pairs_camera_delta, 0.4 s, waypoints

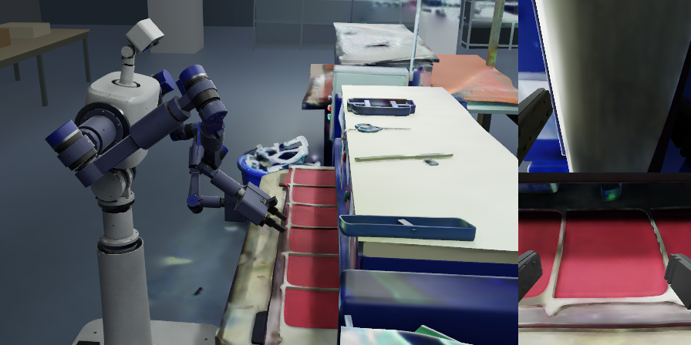R 68 153 1846, 81 57 11, -12 35 -93, 73. L 9 131 2470, 99 5 -11, 0 94 34, 60. Base. Head -3 48. Camera 993, 0 -94 -34

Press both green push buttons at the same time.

R: position x=+0 y=+1 z=+0 rotation rx=+0.3 ry=+0.3 rz=+0.0 grip=+1 | L: position x=-32 y=-5 z=-1 rotation rx=-0.1 ry=+0.1 rz=-0.1 grip=-1 | base forward=+0 left=+0 turn_left=-0.1 | head pan=+0.1 tilt=+0.0
